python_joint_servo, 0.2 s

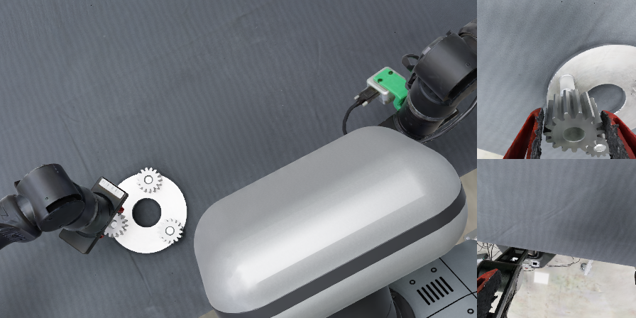R joints 24 122 -23 -11 -88 92, 180 -239 149, -15 6 -99, 11 -99 -7, 92. L joints -19 132 -50 17 84 -110, 291 223 70, -11 -6 -99, 47 -88 0, 42. Camera 154 63 1029, 13 -7 -99, -47 -88 0
right.servo_j([0.412, 2.123, -0.405, -0.198, -1.539, 1.606])
right.gripper.move(0.092)
left.servo_j([-0.327, 2.299, -0.876, 0.305, 1.470, -1.922])
left.gripper.move(0.042)

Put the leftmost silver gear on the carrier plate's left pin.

left.servo_j([-0.323, 2.294, -0.882, 0.307, 1.460, -1.909])
left.gripper.move(0.023)
